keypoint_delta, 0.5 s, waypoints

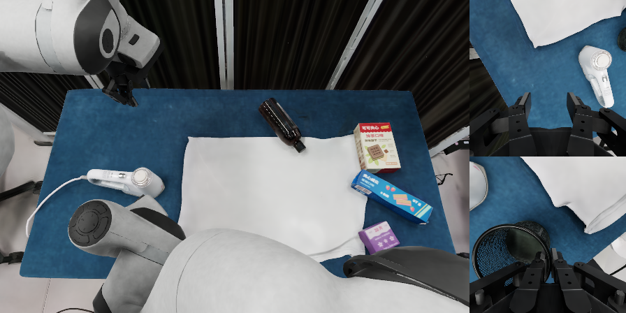R -220 772 74, -1 100 1, 71 1 -70, 5. L -222 573 389, 0 100 0, -42 0 -91, 46. Camera 857, 0 93 37, 100 0 0

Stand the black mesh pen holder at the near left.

R500502498488500516520500484 L500500499499501498503500506
